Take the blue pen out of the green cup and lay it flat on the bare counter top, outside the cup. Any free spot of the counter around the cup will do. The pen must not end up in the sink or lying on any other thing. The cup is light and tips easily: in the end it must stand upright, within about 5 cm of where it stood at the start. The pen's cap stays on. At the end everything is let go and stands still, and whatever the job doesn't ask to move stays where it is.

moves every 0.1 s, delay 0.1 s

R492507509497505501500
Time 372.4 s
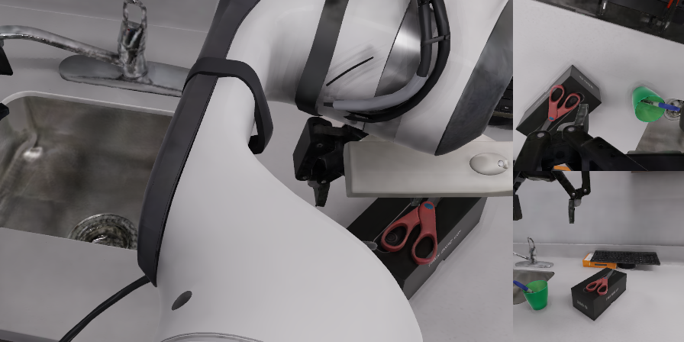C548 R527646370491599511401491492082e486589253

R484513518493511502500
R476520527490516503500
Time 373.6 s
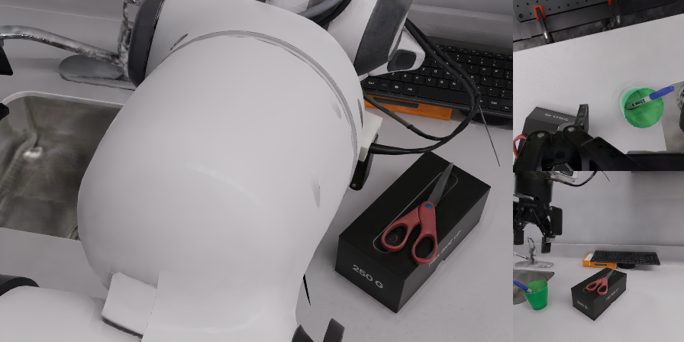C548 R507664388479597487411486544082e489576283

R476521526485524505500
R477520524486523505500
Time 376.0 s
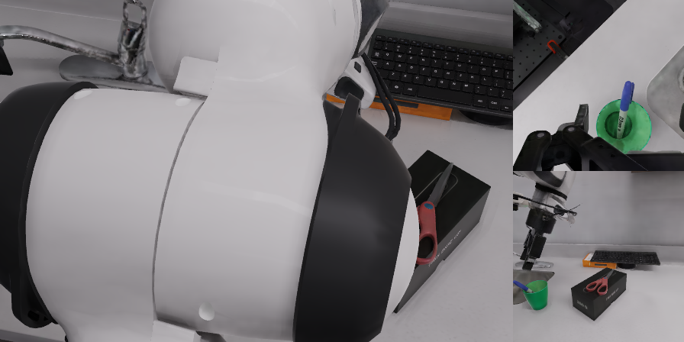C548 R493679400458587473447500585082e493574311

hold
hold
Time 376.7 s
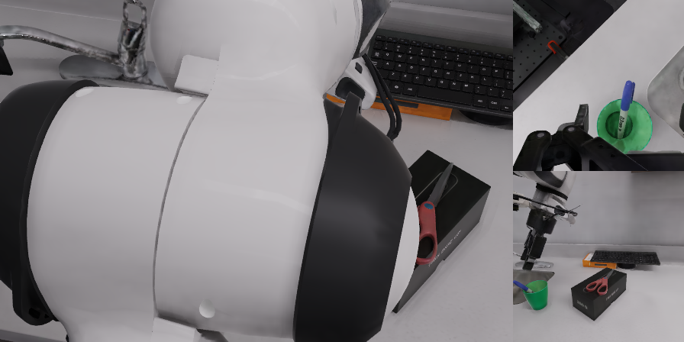C548 R493680400457586473448501585082e494574311

R490526496501513500500
R491528495502511499500
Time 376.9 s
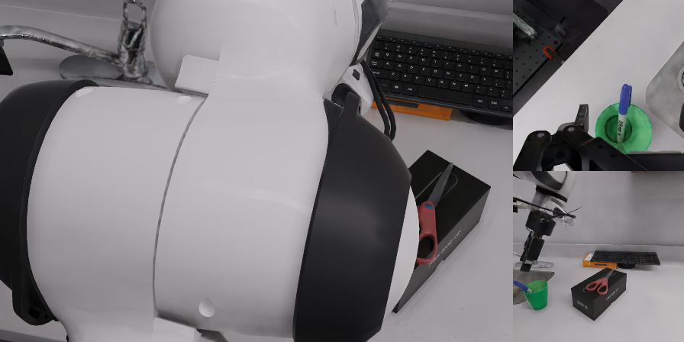C548 R491682400455586475452501588082e493574311

R492526494502508498500
R493522495502506498500
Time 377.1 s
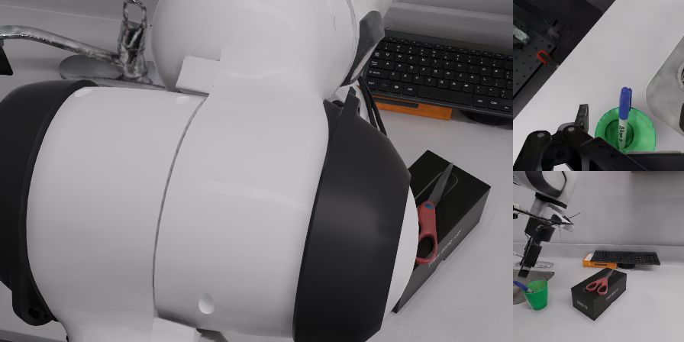C548 R490685400454585477457501590082e493574311

R494519495502505498500
R495515496502505498500
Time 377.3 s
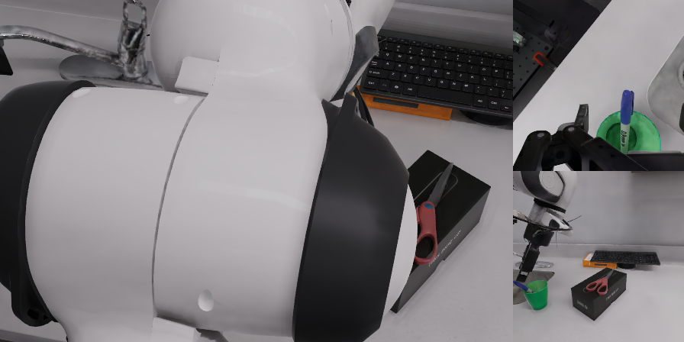C548 R488688399453585477459502591082e493574311

R496514497503504498500
R496513497503503498500
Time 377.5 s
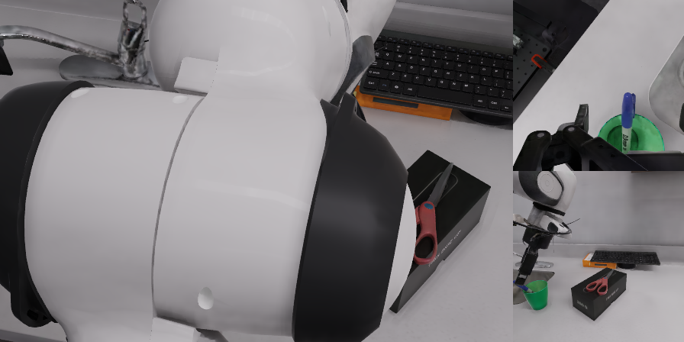C548 R488690399453585478461502592082e493574311

R496513497503502498500
R495513497502501498500
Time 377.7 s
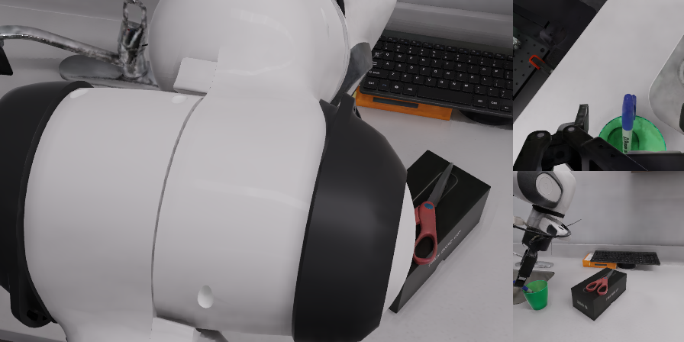C548 R487691399452585479461501592082e493574311

R496510497502501498500
R498508498502501498460
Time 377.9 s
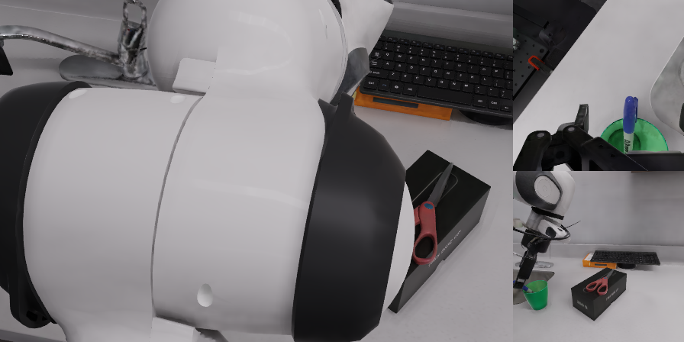C548 R486692398452585479462502592082e493574311

R499507499503501498460
R500506500503501498460
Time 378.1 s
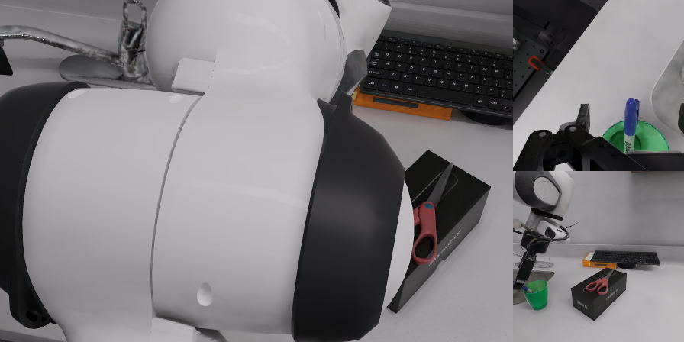C548 R486693398453585479462502592076e493574311

R499505500503501498460
R499504499502500499460
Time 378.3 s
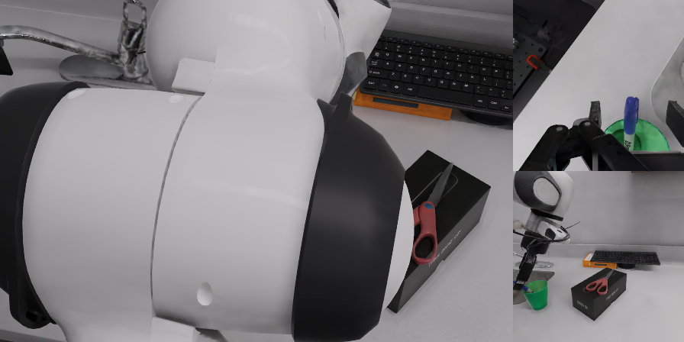C548 R486694398453586480462501593058e493574311

R498501498502500499460
R498499498501500500460
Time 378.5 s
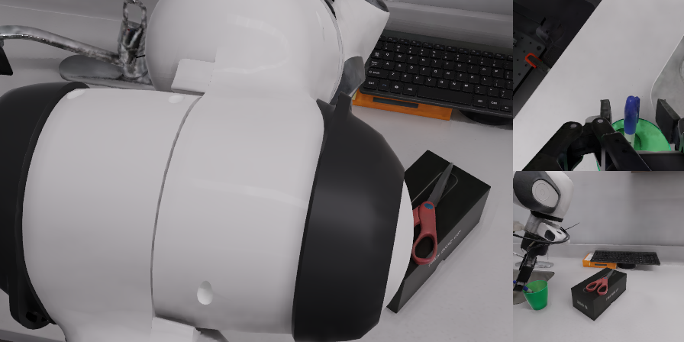C548 R486695398453586480462501593040e493574311

R499498499501500500464
R500497499501500500474
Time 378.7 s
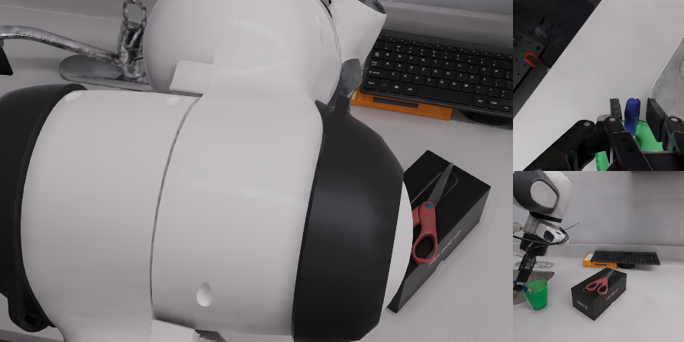C548 R486695398454587481462501593022e493574311

R501498500500500500482
R501499500500500500486
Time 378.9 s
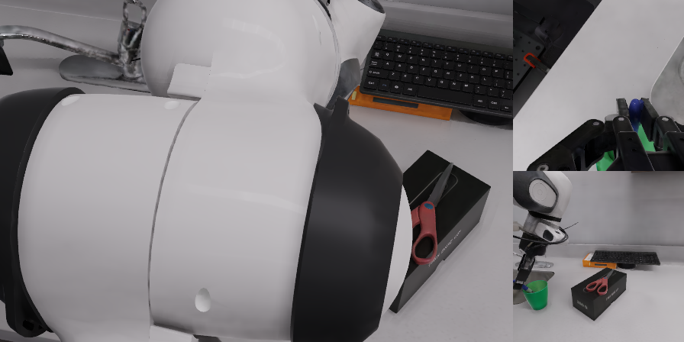C548 R486694398454587481462500593014e493574310

R501500500500500500486
R501500499499500500486
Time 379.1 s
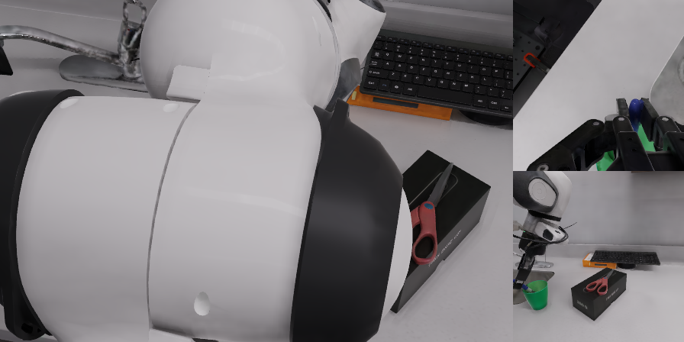C548 R486694398454587481462500593014e493574309

R501500500
hold
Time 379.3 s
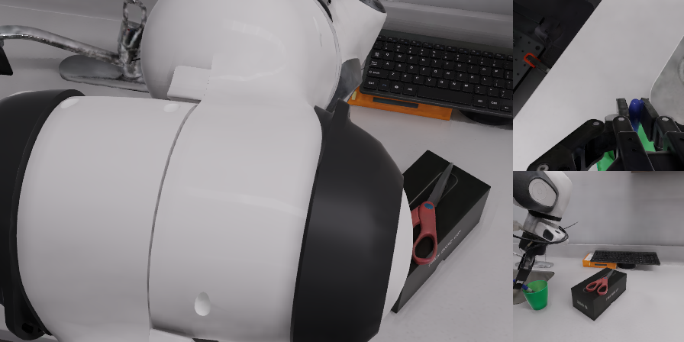C548 R486694398454587481462500593014e493574309

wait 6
R500489499
R499477499
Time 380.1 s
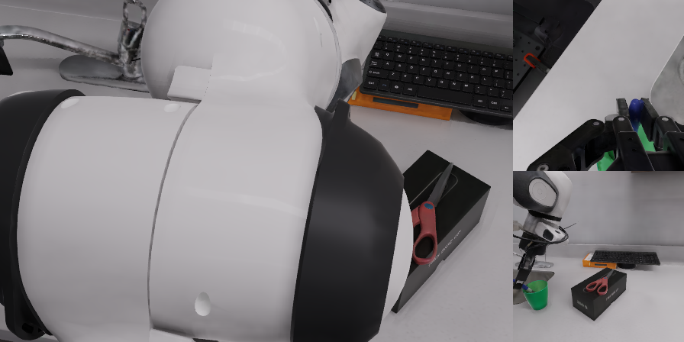C548 R486694398454587481463500593014e493574309

R499460499
R499445498
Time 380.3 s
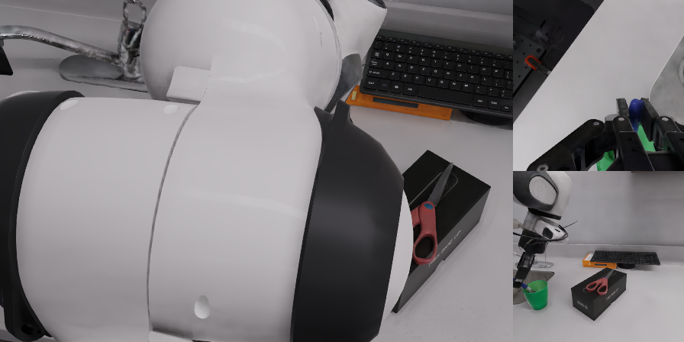C548 R485692398453586481463501593014e492574309

R500438498
R501437497
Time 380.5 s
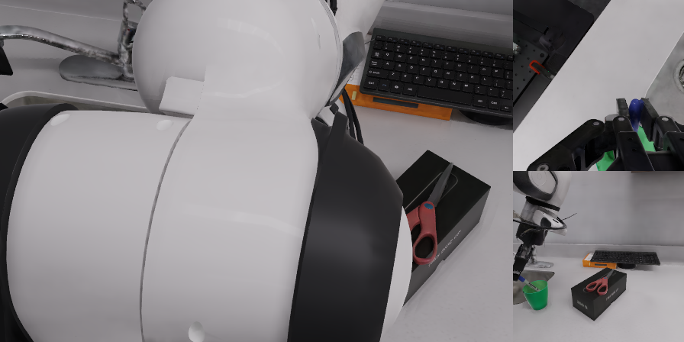C548 R485684398453586480462501593014e492574306

R502456497
R503476497
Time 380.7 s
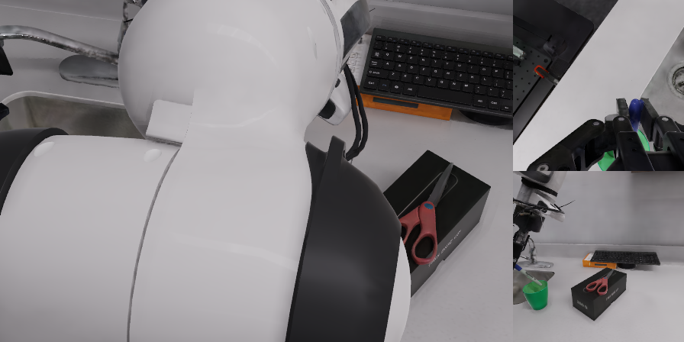C548 R485675398453586481462500593014e491574301

R503492497
R502499497
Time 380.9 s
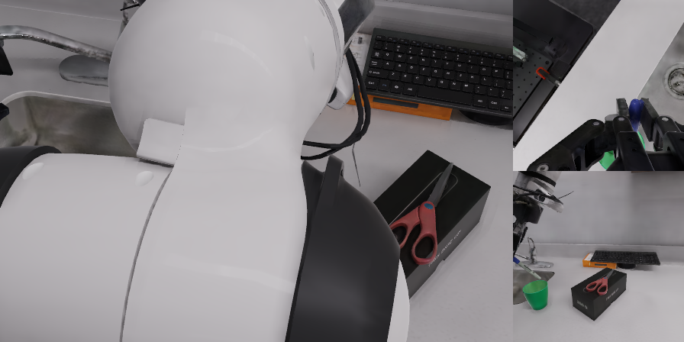C548 R485671398453587482463499593014e491574299

R502501498
R502500499
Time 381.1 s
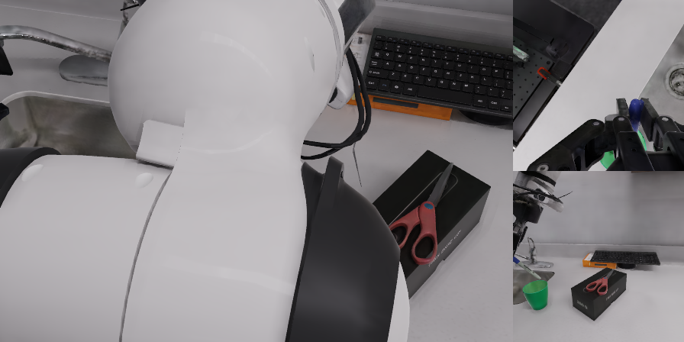C548 R485671398454587481462500593014e491574299

hold
hold
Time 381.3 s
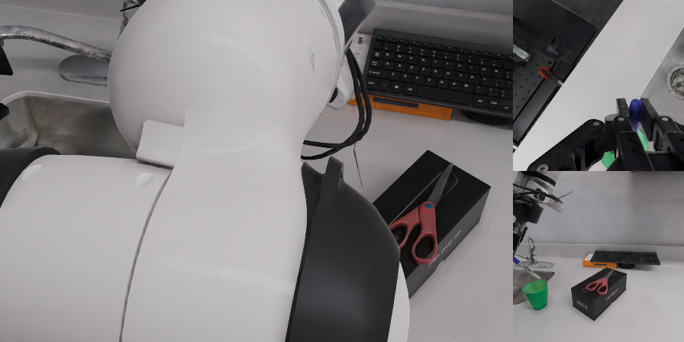C548 R485671398454587481462500593014e491574299

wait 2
R495502499500505494490
R490504498501509488490
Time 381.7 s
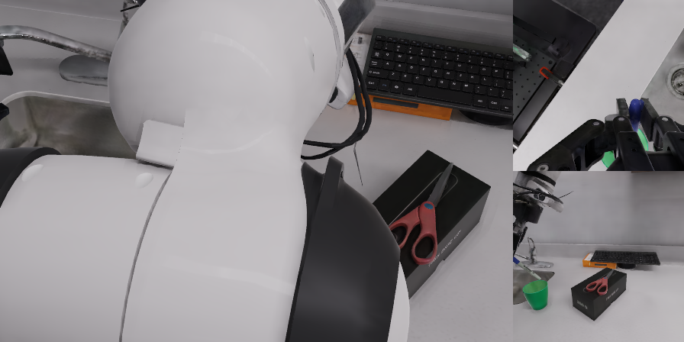C548 R485671397454587481463501593014e491574299

R483507496501513483490
R478510494503514480490
